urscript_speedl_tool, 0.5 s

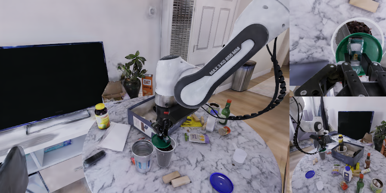R 80 437 484, 0 100 0, -78 0 -63, 26. Camera 589, 0 45 89, 100 1 0

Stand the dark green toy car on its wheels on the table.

speedl(in_tool([0.145, -0.142, -0.056, 0.00, 0.00, 0.00]), a=5)
rq_move(255)
